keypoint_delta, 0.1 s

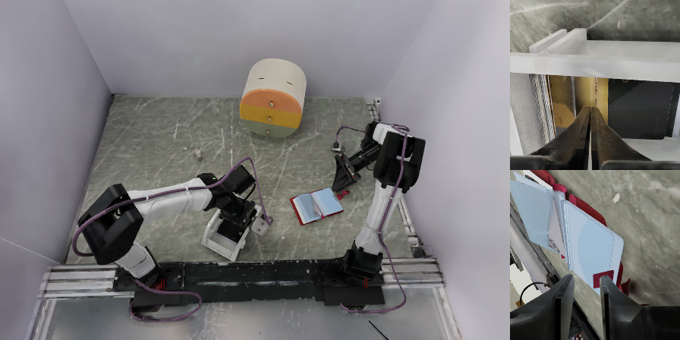R 324 900 474, -74 61 -29, 57 79 22, 23. L -10 878 350, 44 90 -3, -47 20 -86, 0. Camera 938, 4 86 51, 100 -4 0

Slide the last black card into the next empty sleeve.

R500500500497497498503504500 L504513508498502510498501510
